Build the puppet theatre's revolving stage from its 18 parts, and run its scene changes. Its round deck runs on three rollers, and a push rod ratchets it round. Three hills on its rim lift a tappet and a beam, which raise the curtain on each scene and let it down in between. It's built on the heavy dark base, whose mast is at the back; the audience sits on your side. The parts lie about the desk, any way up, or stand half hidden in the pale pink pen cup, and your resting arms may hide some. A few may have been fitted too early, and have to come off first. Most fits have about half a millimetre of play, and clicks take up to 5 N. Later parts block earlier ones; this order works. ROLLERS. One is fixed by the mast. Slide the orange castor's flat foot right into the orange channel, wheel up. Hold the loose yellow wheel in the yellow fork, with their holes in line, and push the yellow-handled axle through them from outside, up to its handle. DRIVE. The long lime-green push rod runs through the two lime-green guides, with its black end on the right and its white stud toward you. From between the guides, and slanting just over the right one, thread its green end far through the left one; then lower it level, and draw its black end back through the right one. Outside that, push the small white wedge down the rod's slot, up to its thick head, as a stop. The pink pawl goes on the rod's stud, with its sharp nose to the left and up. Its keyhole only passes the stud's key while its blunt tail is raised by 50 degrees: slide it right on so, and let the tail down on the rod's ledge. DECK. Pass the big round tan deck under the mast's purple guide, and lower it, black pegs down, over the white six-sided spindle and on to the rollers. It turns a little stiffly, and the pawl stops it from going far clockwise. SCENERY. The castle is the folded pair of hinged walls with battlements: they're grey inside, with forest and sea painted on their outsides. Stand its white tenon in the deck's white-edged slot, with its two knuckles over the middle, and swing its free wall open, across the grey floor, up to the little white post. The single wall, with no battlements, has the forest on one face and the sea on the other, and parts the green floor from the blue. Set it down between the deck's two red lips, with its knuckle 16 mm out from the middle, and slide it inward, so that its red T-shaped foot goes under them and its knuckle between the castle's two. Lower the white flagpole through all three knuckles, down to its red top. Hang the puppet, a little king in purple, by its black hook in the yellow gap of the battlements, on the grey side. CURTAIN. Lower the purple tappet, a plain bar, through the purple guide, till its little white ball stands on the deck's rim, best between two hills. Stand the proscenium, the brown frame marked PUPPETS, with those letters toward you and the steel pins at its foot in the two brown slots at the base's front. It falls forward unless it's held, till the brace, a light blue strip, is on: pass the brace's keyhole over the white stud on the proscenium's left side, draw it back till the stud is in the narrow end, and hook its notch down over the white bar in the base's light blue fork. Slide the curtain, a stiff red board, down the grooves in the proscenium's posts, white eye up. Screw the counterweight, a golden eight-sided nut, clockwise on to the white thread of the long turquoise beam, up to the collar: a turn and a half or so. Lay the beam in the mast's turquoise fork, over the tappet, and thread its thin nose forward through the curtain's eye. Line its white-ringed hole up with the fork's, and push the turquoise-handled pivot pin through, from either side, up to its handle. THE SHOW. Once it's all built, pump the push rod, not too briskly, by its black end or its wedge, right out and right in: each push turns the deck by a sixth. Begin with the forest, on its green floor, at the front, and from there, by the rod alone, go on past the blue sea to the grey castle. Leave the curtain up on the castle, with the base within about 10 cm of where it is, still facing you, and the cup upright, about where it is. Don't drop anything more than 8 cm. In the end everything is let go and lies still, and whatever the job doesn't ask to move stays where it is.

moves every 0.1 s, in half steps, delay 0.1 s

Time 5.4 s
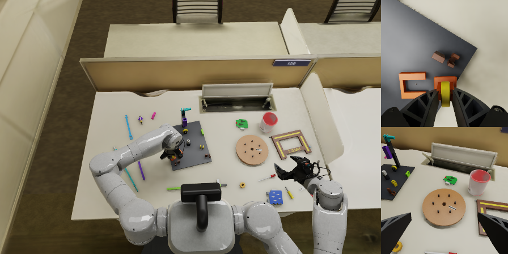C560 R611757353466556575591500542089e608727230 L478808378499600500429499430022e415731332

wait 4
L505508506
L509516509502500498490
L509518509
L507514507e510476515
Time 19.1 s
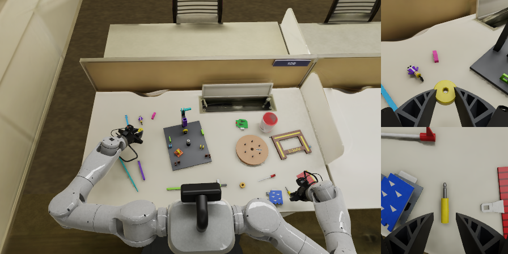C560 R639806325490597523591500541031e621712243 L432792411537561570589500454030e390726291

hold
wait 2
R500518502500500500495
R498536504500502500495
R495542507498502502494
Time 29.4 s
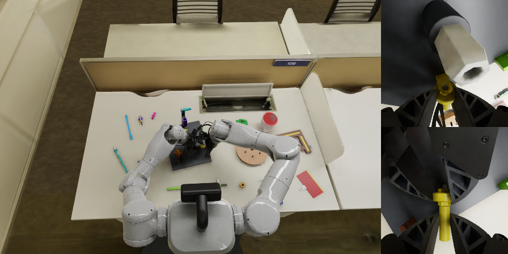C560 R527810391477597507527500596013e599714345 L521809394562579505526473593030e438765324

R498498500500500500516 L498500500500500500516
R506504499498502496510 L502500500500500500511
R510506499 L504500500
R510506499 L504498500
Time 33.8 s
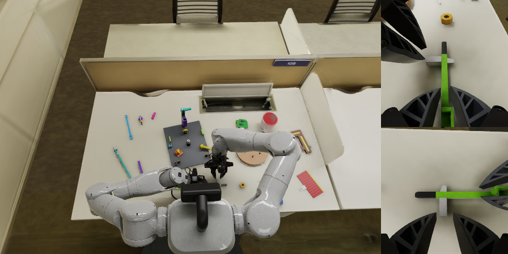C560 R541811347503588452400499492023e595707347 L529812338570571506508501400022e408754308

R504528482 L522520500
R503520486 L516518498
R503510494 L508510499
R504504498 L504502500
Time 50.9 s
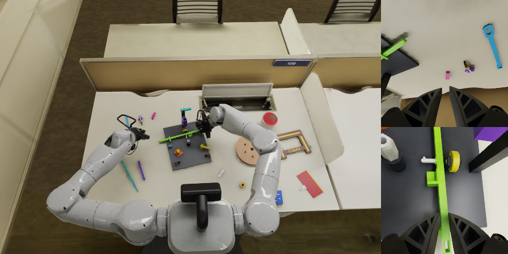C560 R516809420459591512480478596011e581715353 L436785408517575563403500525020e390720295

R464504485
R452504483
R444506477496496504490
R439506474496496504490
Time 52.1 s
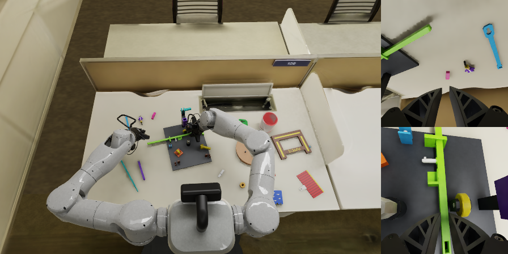C560 R501812415453588509481480596011e575719354 L436785408517575563403500525020e390720295

hold
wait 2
R502502500
R502500500498502498490
R504500498
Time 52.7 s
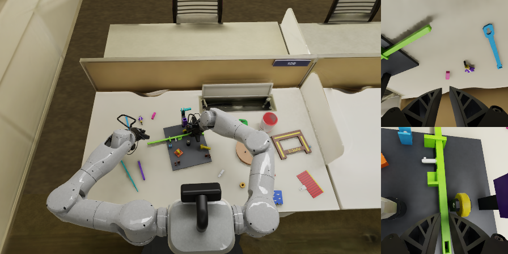C560 R501812415453588509482481596011e575719354 L436785408517575563403500525020e390720295

R504500500498502496490
hold
hold
R506500501
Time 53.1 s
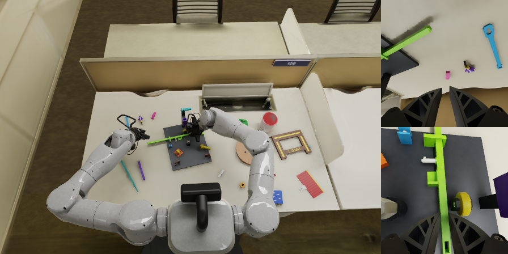C560 R501812415454588508482482597011e574719354 L436785408517575563403500525020e390720295

R508500501
R512500503
R514500503
R517500504
R518500504
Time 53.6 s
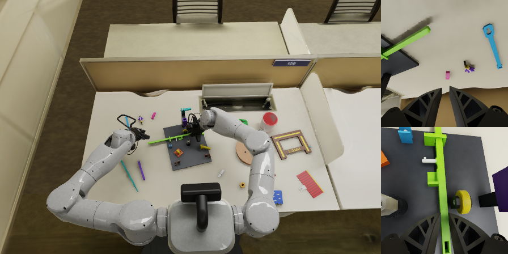C560 R502812415454588508482482597011e575719354 L436785408517575563403500525020e390720295

R515502505
R510502503
R510502503
R510502503
R508502503
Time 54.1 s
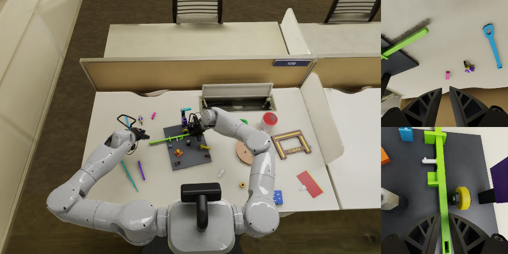C560 R503812415454588508482482597011e575719354 L436785408517575563403500525020e390720295

R506502501
R504502502
R504502502
R504502502
R504502502
R504502502
R504502502
R504502502
R504502502
R504502502
R515502505500500500504
R525502508
R533502511
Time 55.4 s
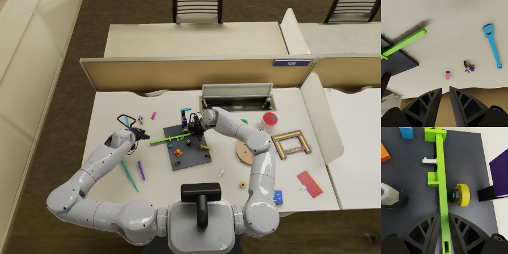C560 R505812416453588508482482597011e576719354 L436785408517575563403500525020e390720295

R533502511
R539502512
R541502512
R535502511
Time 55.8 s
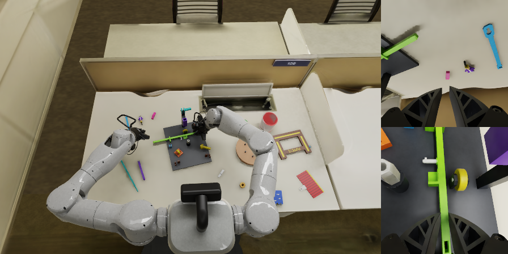C560 R511812417453588507481482597011e579719353 L436785408517575563403500525020e390720295

R533502511
R523502508502502498514
R515502507502502498508
hold
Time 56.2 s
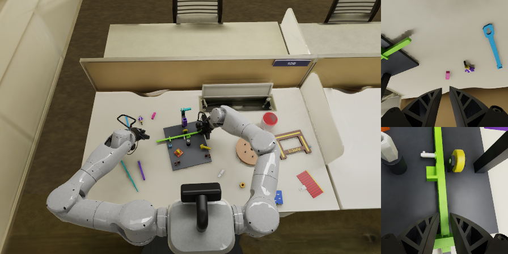C560 R516813419455589509483482597021e581719353 L436785408517575563403500525020e390720295

R492496497
R492496497
R490496497
R492496497
R494496497
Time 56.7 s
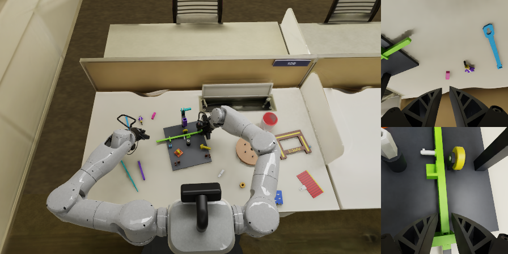C560 R516813418455589509482481597019e581719353 L436785408517575563403500525020e390720295

R496496498
R484498498
R469500493
R463500490
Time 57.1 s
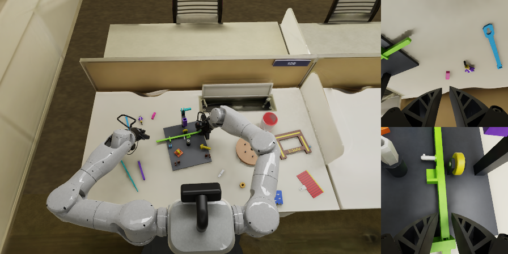C560 R512812418454588509482481597019e580719353 L436785408517575563403500525020e390720295

R463502488
R479502492498500500494
R491502495498500500494
R502504498500500498491
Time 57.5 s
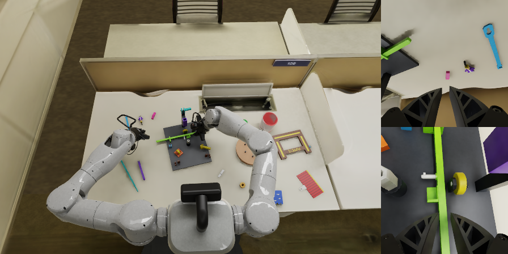C560 R508812417454588508482482597014e577719353 L436785408517575563403500525020e390720295

R502502498500500498492
R500502500500500500493
R500502502500500500495
R502502500500500500495
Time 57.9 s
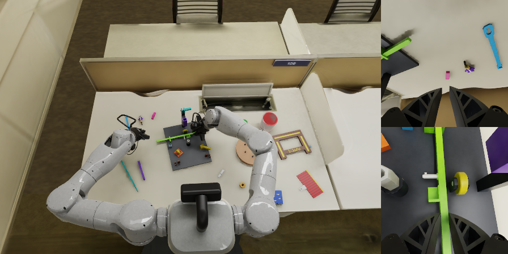C560 R508812416454589508482482597011e578719353 L436785408517575563403500525020e390720295

R510502503500502500504
R521502506
R529502509
R533502511
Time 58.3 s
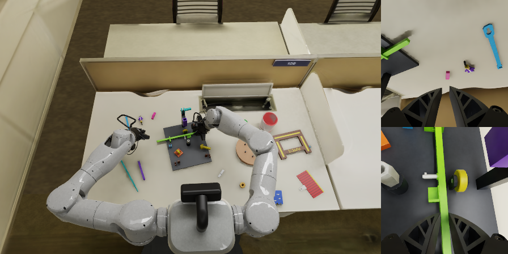C560 R510812417454588508482482597011e579719353 L436785408517575563403500525020e390720295

R533502509
R533502509
R523502508
R515502505
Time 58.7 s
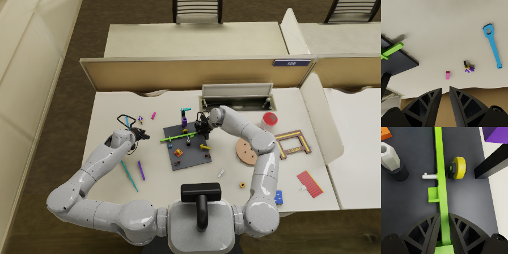C560 R514812418453588508482482597011e580719353 L436785408517575563403500525020e390720295

R510502503
R508502503
R508502503
R508502503
R508502503
R508502503
R506502503
R506502503
R506502503
R506502503
R506502503
R506502503
R506502503
R506502503
R506502503
R506502503502500498516
R506502503502500498516
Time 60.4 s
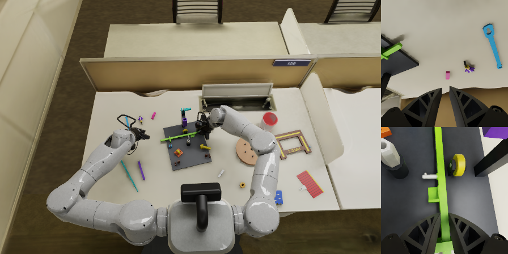C560 R515812418454589508482482597016e580719353 L436785408517575563403500525020e390720295

R500500500500500500510
R496498498
R496498498
R496498498
R496498498
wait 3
R508484497
R516468496
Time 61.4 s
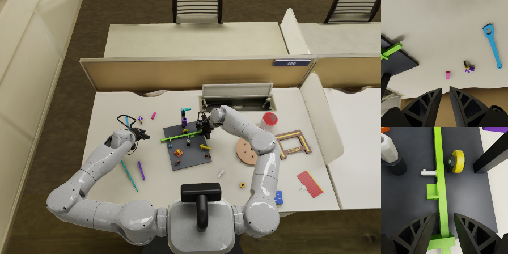C560 R515811418454589508482482597026e582717352 L436785408517575563403500525020e390720295

R531452485496492502500
R537446470492484505500
R553456445489472507500
R564470417485462508500
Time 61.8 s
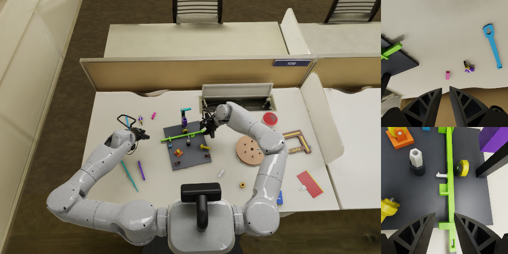C560 R522801411450587497470486594026e589712350 L436785408517575563403500525020e390720295

R573488405483464508500
R569496403485468508500
R571508401484470506500
R569512401485470508500
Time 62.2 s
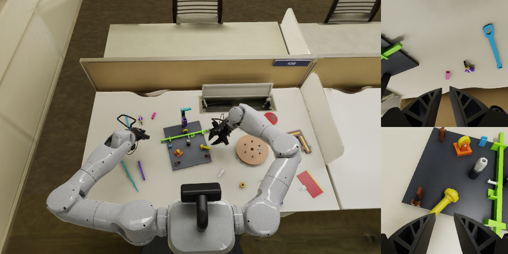C560 R535799390449582474447494584026e600711344 L436785408517575563403500525020e390720295

R569522401485468508500
R567530401485466508500
R556536414484468506500
R547538429486472505500
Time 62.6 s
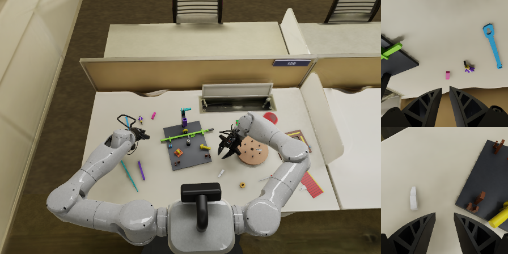C560 R548804371454575453427498569026e606713340 L436785408517575563403500525020e390720295

R534534453488478505500
R525530469490484503500
R511518487496492500500
R506508495
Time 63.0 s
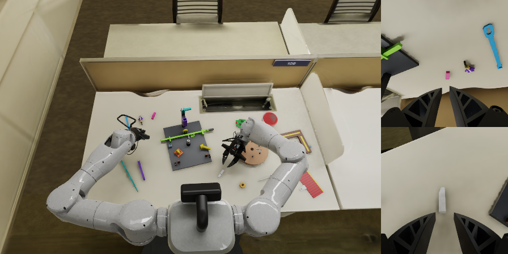C560 R552809364458571443419500559026e606717340 L436785408517575563403500525020e390720295

R502504498
R502504498
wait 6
R493512491498498500500
R486524481
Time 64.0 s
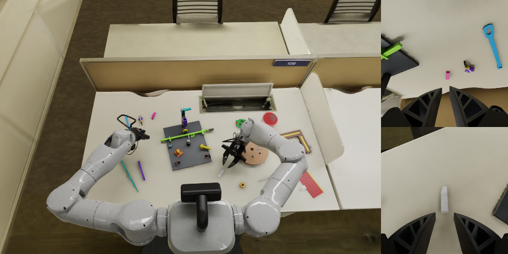C560 R552810363458571443419500559026e605718340 L436785408517575563403500525020e390720295

R482528476498498502496
R484526475
R486520481
R489514485
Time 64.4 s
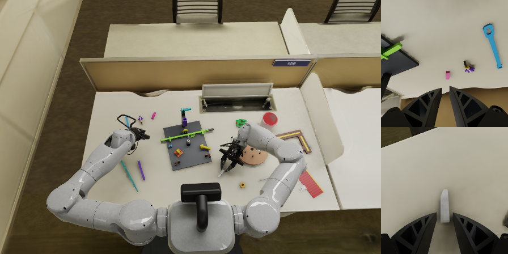C560 R549815359458570442419500559022e605720341 L436785408517575563403500525020e390720295

R493508493
R498502496
R500500500500498500477
R500500500500498500477
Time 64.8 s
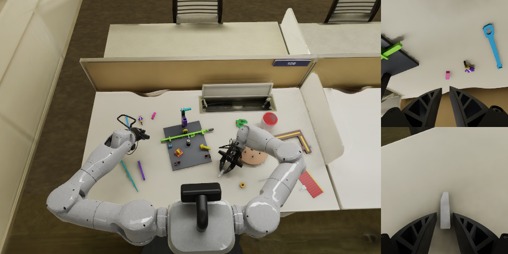C560 R548816358458570442419500558011e605720341 L436785408517575563403500525020e390720295

R500500500500498500489
R500500500500500500489
R500500500500500500489
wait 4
R500480502
R500460502502500500490
R497440532526490496490
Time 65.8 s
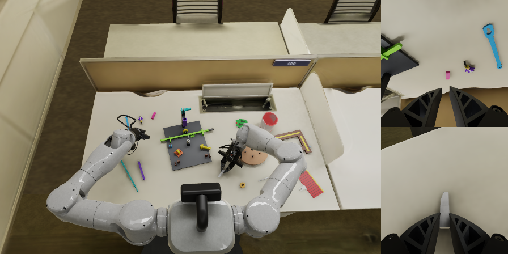C560 R549813358459570442419500558011e606717340 L436785408517575563403500525020e390720295

R496430559547480491490
R480424584566472492490
R473430595571470489490
R459436600573468489490
